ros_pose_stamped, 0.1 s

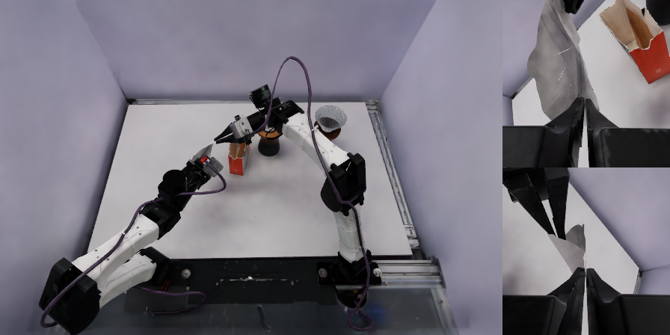R 343 108 269, -35 91 -24, 65 42 63, 1. L 311 167 197, 91 -37 -18, -41 -72 -56, 1. Camera -164 13 953, 51 -1 -86, -1 -100 0
right_pose: {position: {x: 0.3431, y: 0.1083, z: 0.2688}, orientation: {x: -0.194, y: -0.763, z: -0.503, w: 0.355}}
right_gripper: {position: 0.0006}
left_pose: {position: {x: 0.3107, y: 0.1668, z: 0.1974}, orientation: {x: -0.676, y: 0.365, z: -0.636, w: 0.070}}
left_gripper: {position: 0.0010}

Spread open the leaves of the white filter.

right_pose: {position: {x: 0.3433, y: 0.1082, z: 0.2686}, orientation: {x: -0.194, y: -0.763, z: -0.503, w: 0.355}}
left_pose: {position: {x: 0.3127, y: 0.1555, z: 0.2174}, orientation: {x: -0.681, y: 0.275, z: -0.673, w: 0.089}}
left_gripper: {position: 0.0213}
